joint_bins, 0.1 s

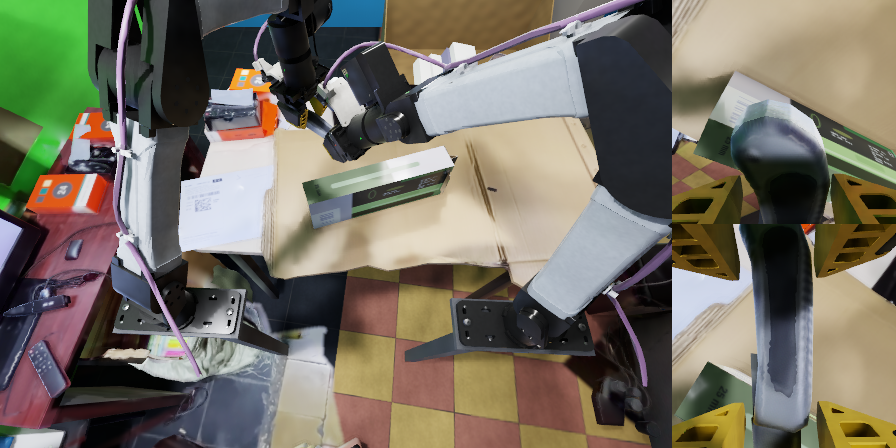R joints 41 104 57 -3 -5 -5, 329 25 250, 43 48 -77, 74 -67 -1, 30. L joints -24 130 111 -73 7 -73, 385 88 253, -10 -10 -99, 76 -64 -1, 38. Camera -84 -2 742, 43 5 -90, 5 -100 -3

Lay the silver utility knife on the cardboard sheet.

128 128 127 128 127 128 20 128 128 128 128 128 128 42
